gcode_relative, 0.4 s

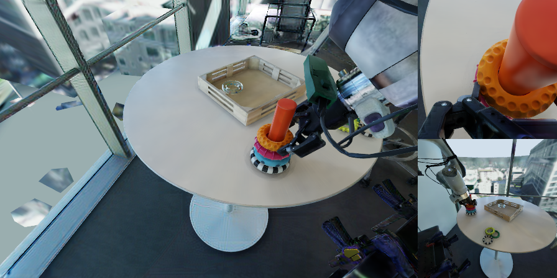R 483 175 81, 40 40 -82, 72 -70 0, 83. Camera 267 492 453, 60 -32 -73, -48 -88 -2

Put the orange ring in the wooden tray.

G91 G1 X-4.5 Y-1.8 Z27.0 A0.0 B0.0 C0.0 S66.0
